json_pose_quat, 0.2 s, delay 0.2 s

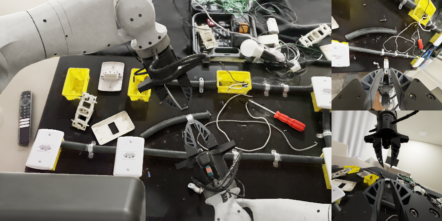R 372 -131 159, 93 37 6, 34 -89 31, 13. L 411 -101 199, -30 -42 -86, 34 -89 31, 29. Camera 29 -79 819, 50 3 -86, 5 -100 0
{"right": {"position": [0.372, -0.131, 0.159], "rotation": [0.021, -0.646, -0.236, -0.726], "gripper": 0.013}, "left": {"position": [0.411, -0.101, 0.199], "rotation": [0.192, 0.953, 0.143, -0.185], "gripper": 0.029}}

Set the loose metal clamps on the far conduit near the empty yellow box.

{"right": {"rotation": [0.022, -0.645, -0.236, -0.726], "gripper": 0.006}, "left": {"position": [0.409, -0.104, 0.194], "rotation": [0.194, 0.953, 0.143, -0.185], "gripper": 0.030}}
